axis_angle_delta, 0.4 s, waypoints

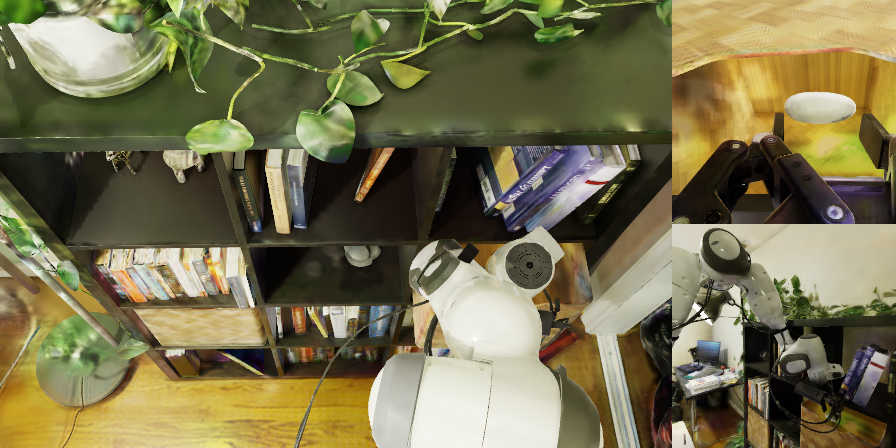R 541 -225 323, 31 -13 -94, 20 98 -7, 58. Camera 76 118 1518, 45 -2 -89, -5 -100 0

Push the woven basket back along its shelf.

position: 0.0 0.1 0.3; rotation: -0.36 0.45 0.82 0.1; gripper: 7.3
